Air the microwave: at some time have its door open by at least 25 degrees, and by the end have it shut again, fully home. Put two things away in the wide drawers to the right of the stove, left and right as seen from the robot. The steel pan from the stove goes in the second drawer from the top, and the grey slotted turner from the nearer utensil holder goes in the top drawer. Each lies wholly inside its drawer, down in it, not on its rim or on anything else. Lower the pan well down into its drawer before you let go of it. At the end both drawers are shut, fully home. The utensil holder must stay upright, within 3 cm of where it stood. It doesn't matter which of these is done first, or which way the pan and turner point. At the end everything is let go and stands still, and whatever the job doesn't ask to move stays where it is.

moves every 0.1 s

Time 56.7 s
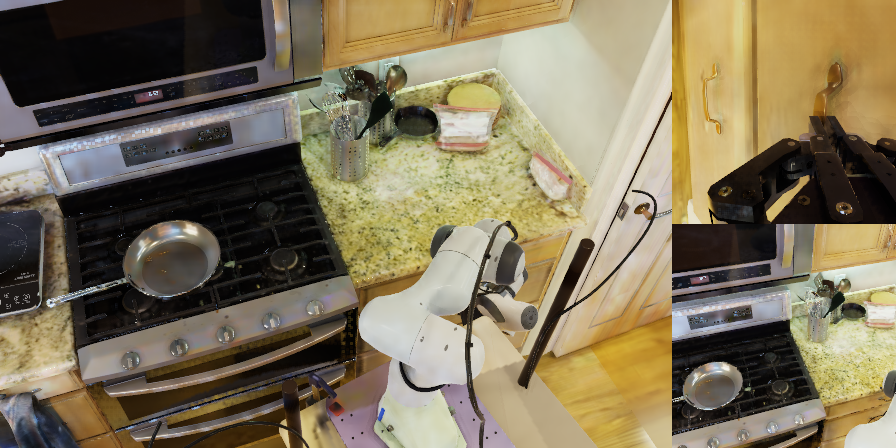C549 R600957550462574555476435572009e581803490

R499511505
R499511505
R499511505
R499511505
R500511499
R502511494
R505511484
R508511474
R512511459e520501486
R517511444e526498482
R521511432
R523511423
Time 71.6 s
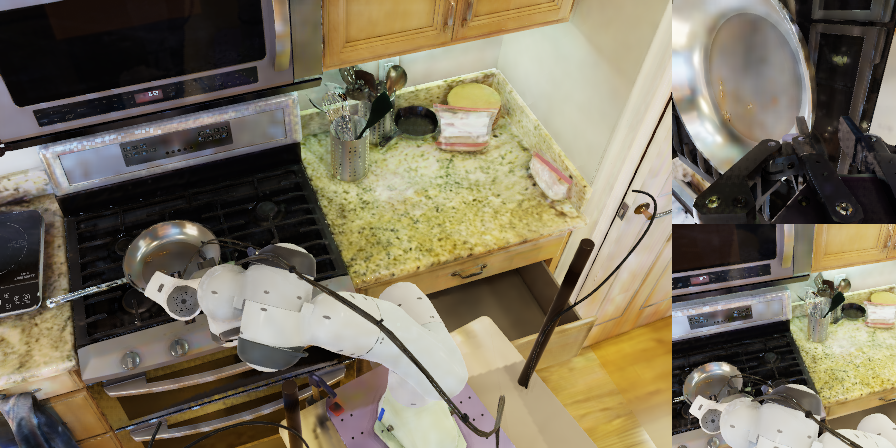C549 R397862502478579557529561426031e472738412

hold
R502499501
R502498501
R502498501
R501499500
R501499500
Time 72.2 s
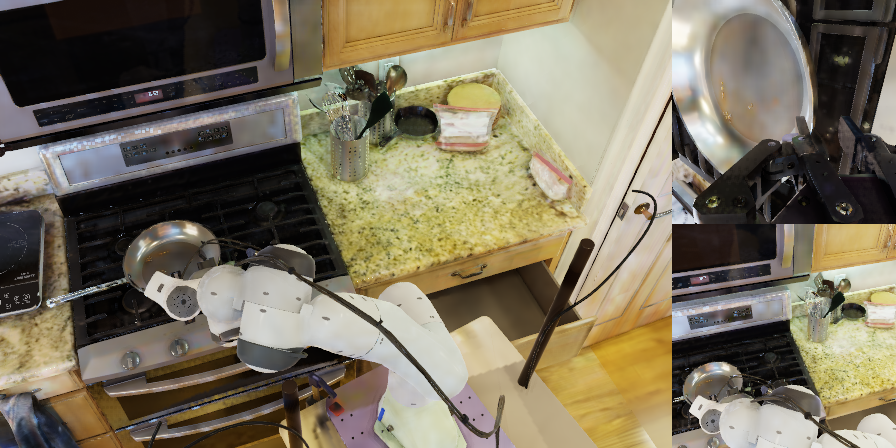C549 R397862502478579557529561426031e472739412

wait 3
R499508506
R497517513
R495523517
R492527520
R490527518
R489526516
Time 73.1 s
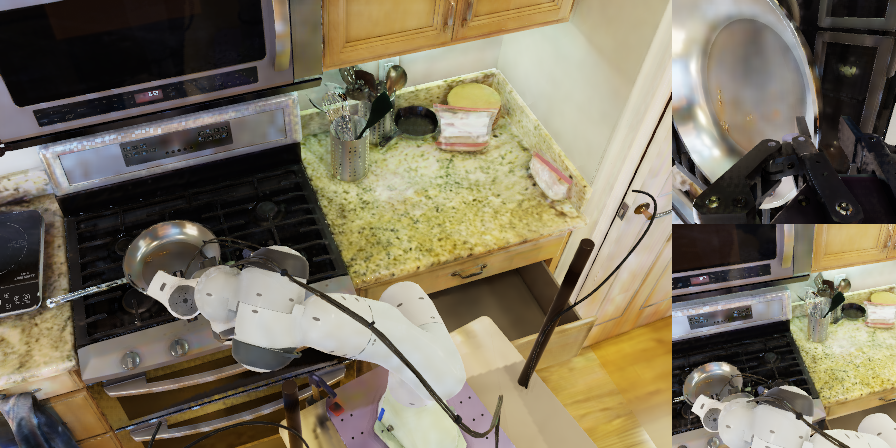C549 R397867507479579558529562427031e469743415

R489524514
R489523513
R490518510
R492514506
R493510504
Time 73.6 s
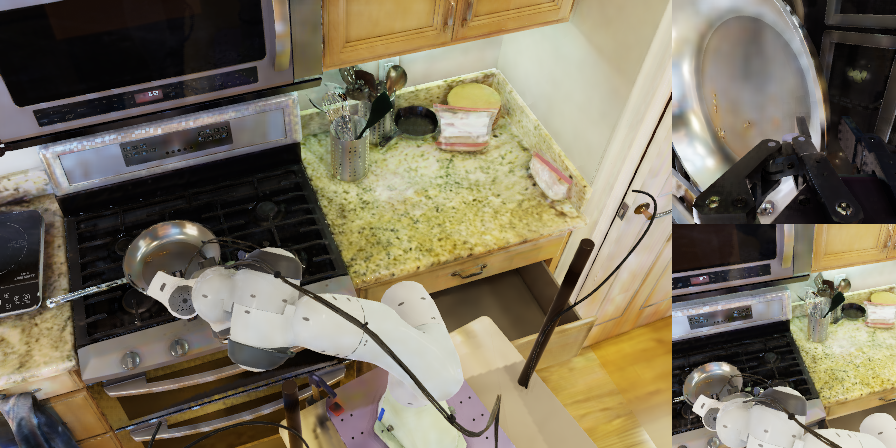C549 R396872511479579558530562427031e466748417

R494508502
R495507501498501501468
R495507501498501501468
R496506501498501501470
R498504502499501501480
